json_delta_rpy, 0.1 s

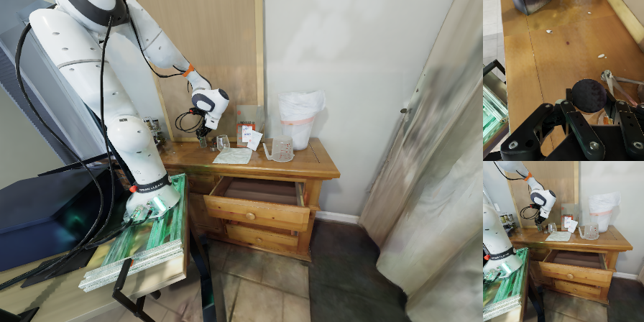R 236 353 127, -44 55 -71, 78 63 0, 44. Camera 232 -582 371, 24 86 -46, 94 -32 -10

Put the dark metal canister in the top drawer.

{"arm": {"position": {"x": 7.3, "y": -17.3, "z": 10.4}, "rotation": {"roll": -0.1, "pitch": 0.1, "yaw": -2.7}, "grip": 0.04}}
